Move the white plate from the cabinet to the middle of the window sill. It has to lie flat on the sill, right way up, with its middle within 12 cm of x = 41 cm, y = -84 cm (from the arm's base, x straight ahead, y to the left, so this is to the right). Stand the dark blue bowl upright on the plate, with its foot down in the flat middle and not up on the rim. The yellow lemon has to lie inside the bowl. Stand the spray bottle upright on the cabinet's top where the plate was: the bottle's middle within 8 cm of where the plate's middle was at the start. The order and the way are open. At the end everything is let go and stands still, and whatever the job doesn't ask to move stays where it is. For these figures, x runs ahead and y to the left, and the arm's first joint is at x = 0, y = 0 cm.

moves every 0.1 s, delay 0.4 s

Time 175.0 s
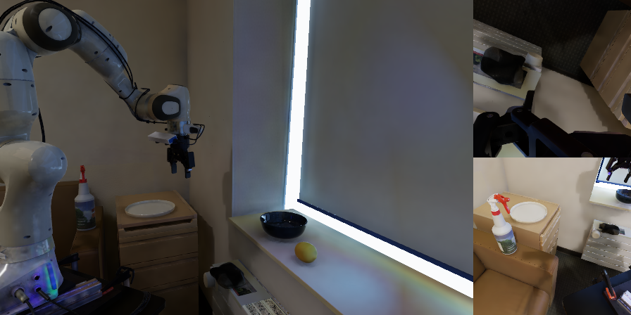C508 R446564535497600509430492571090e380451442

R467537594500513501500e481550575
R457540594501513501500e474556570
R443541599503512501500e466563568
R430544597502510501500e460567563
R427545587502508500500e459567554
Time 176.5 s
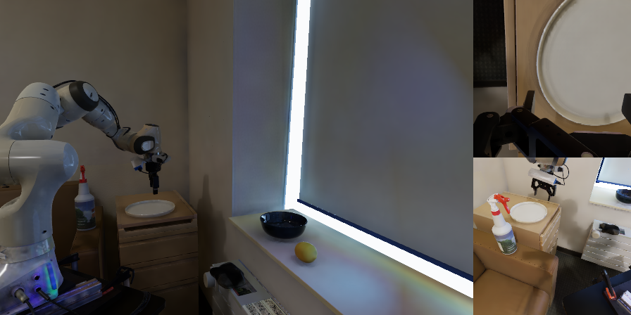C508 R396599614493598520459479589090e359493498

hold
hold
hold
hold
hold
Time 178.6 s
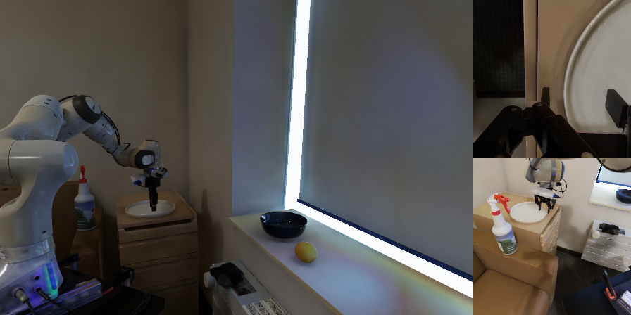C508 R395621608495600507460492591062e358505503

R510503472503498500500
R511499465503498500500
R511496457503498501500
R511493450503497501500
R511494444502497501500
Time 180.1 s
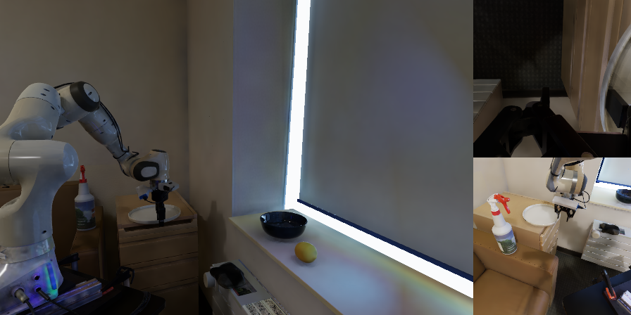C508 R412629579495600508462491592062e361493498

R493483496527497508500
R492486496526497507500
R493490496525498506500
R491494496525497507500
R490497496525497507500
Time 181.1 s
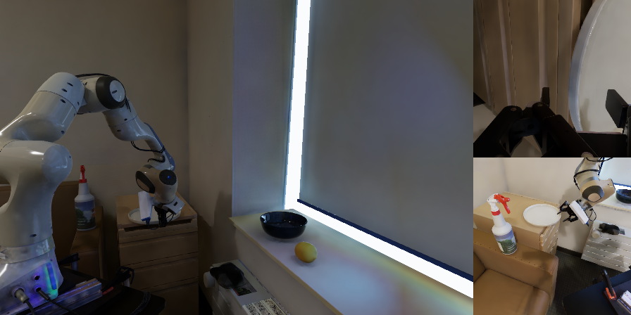C508 R410625585471569566475428565062e385486492

R487511499523499508500
R488510501524500508500
R489510503524500508500
R491511503524500508500
R491511504524500508500
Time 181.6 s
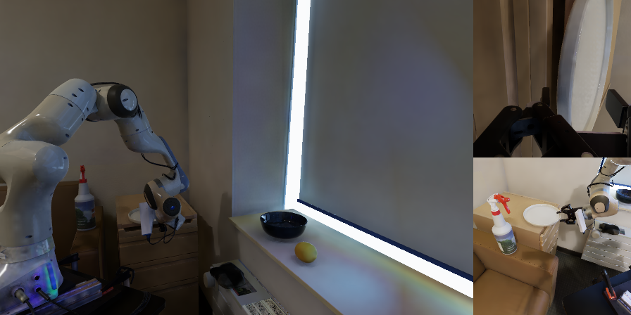C508 R408625588462539584486408537062e396493493

R493512502516500505460
R493512500509500502460
R493510499503500500460
R491506500500500499460
R491505499499500499461
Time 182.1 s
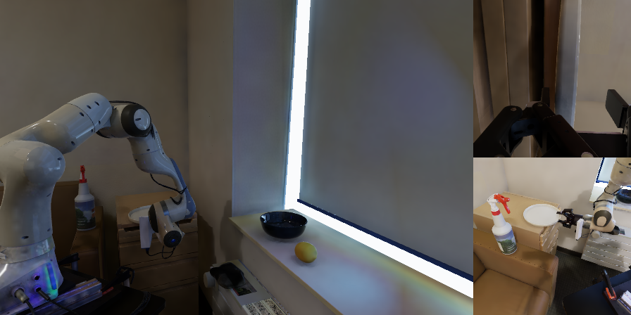C508 R407624590459505591499400505061e406507495

R490505497499500499470
R491504497499500499478
R493502498499500499479
R496500498499500500479
R499499498
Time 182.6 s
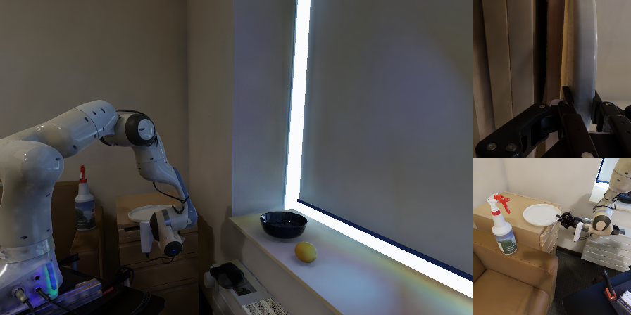C508 R407626591460499591501400499022e408514496

R500499497
R500499497
R500499497
R501486495
R502473493
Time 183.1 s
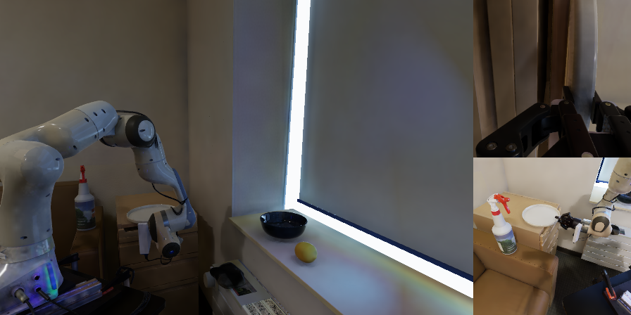C508 R405627591459499591500400499021e408514496

R503454490
R504436489
R504441492
R503453495
R501469497
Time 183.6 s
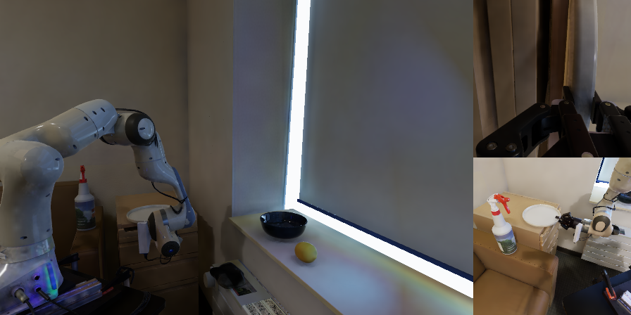C508 R405626590460501592500400501021e408511495

R500480498501498502490
R500486500502498502490
R501487502502498502490
R502488503502499502490
R501490503
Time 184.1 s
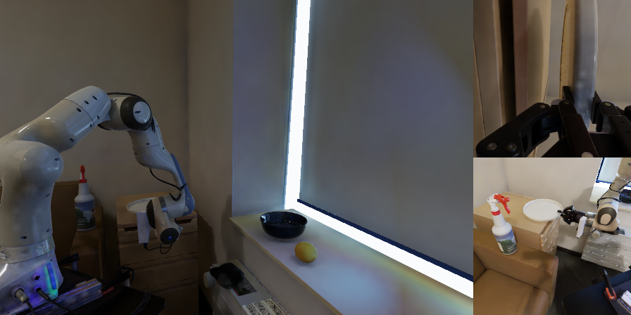C508 R406614587461502592498400502021e407499491

R499494502
R498498501
R498500500
R499502500
hold
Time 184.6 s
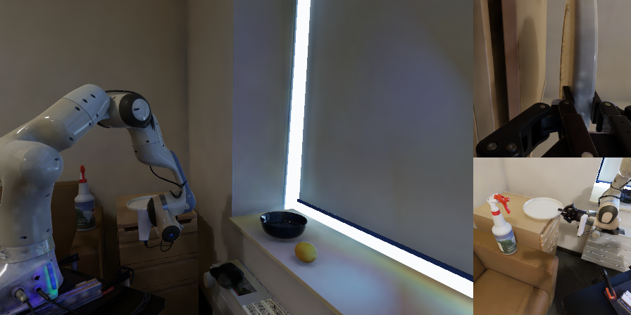C508 R407611587460501592500400501021e407498491

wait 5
R505488490501503500490
R510475480501505500490
R520463464500509500490
R530453452500512499490
R534455448500513499490
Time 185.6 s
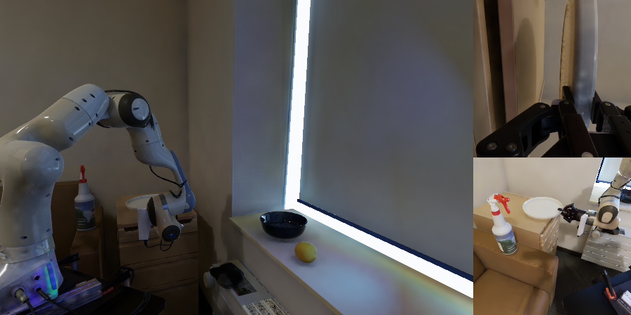C508 R406611587459500591500400501021e406497490

R533460449500513498490
R530468452501513498490
R519478466501509498490
R518484468501509497490
R521487468501509497490
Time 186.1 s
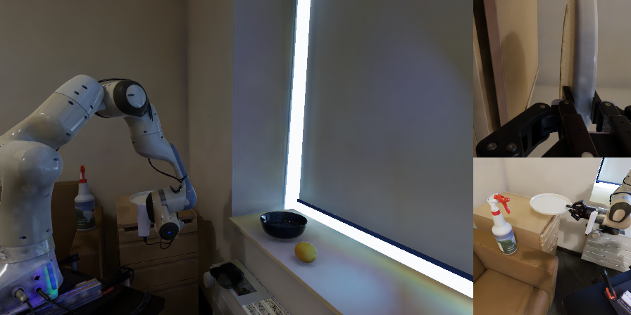C508 R414602575467500594502400501021e407488485

R526488465500510497490
R531487461501511497490
R534486459501511497490
R534486459501511497490
R533486459501511497490
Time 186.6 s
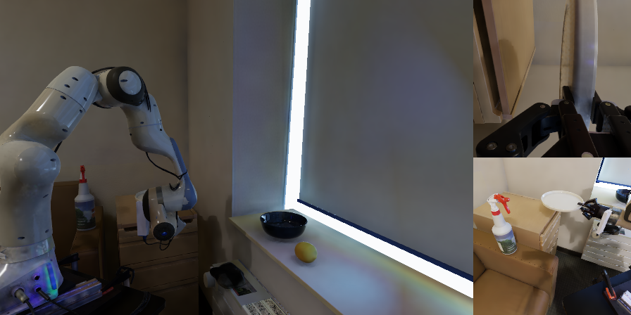C508 R423596562477500597503400501021e408480477

R531487460500510496490
R529487460500510496490
R529487460500509496490
R529487460501509497490
R530488460501509497490
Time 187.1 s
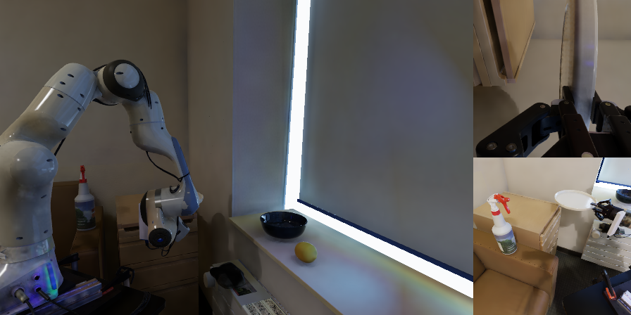C508 R435595548490500599503400500021e412478472

R531489460500509497490
R531490460500509497490
R531489461500509497490
R531489461500510497490
R532490461500510497490
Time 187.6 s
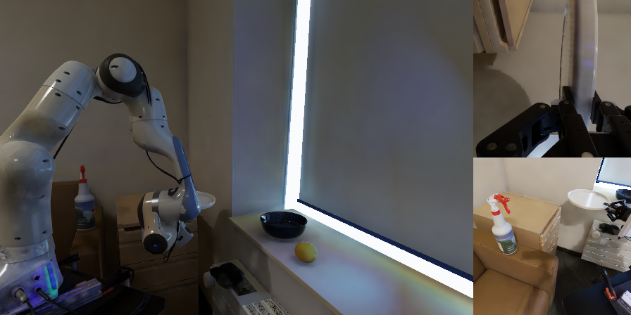C508 R448593532503500600503400500021e415476466

R532490461500510497490
R533490461500510497490
R533491461500510498490
R533492461500510498490
R534493461500510499490
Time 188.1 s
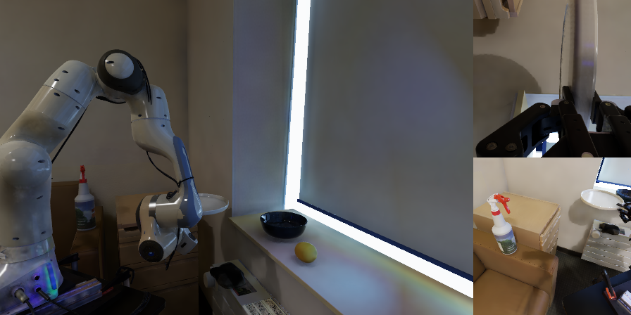C508 R459592519515500599502400500021e418476462

R535494461500510499490
R536496461500510499490
R537497461500510499490
R538498461500511499490
R540499462500511499490
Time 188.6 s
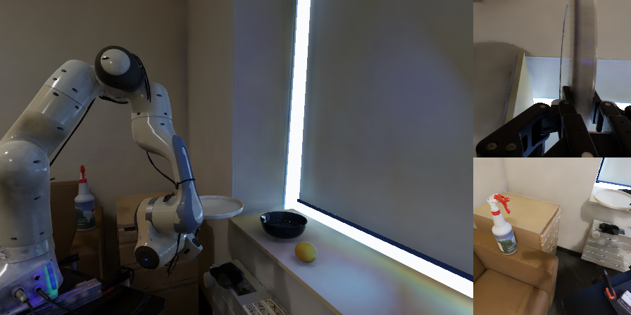C508 R471591505527500596501400500021e421475457

R542500462500511499490
R544501462500511499490
R544501462500511499490
R544502461500511499490
R544502461500511499490
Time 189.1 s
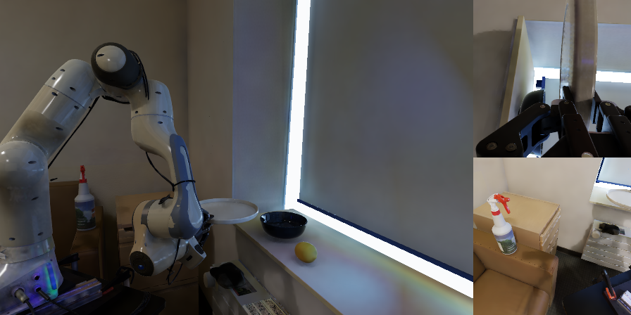C508 R482590492539501592501400500021e423475453

R544502460500511499490
R544502460500511499490
R545502459500511499490
R544502460500511499490
R545502459499511499490
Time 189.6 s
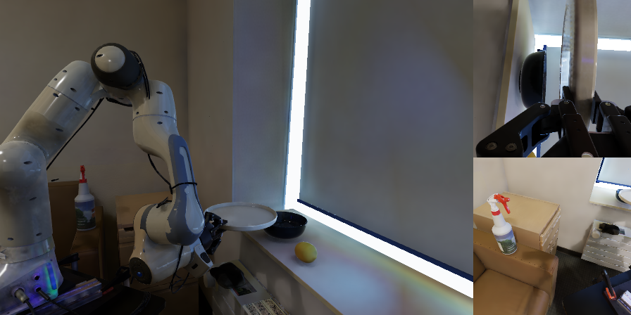C508 R495589478551501586501400500021e427477449

R545503459499511499490
R545503459499512500490
R545504458499512500490
R546505458498512500490
R546506458498512501490
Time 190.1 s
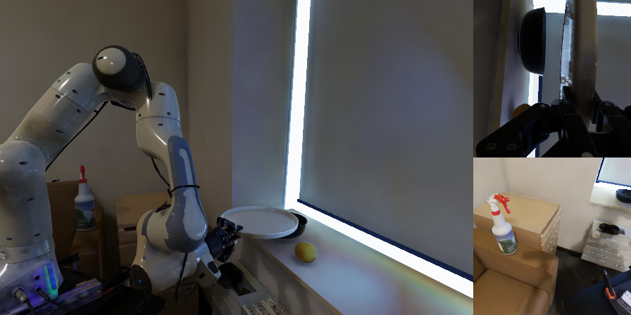C508 R507589465562499579500400499021e430479446

R547506457497512501490
R547506457498512501490
R546506457498512501490
R546506457498512501490
R547507456498512501490
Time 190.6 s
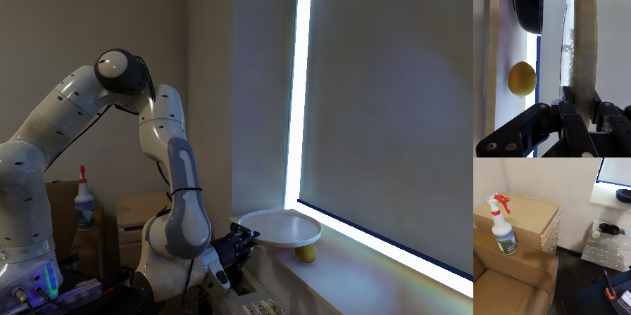C508 R519588451572498570499400498021e433482444

R547506456498512501490
R547510457498512501490
R547515458498512501490
R547518460498512501490
R546527464498511501490e518526481
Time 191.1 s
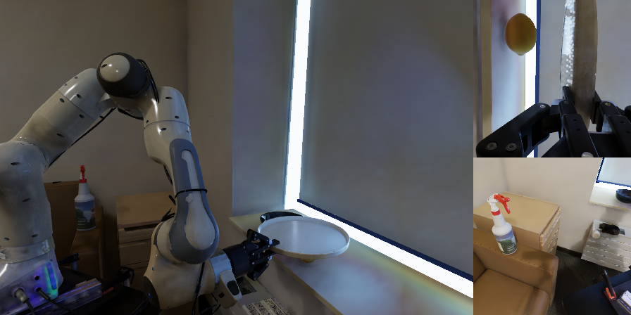C508 R532589437580498560499400498021e436485441

R545534468499510501490e519530477
R542537471499510501490
R535530476499508501490
R530529482498507500490
R526527487498505500490e510521479
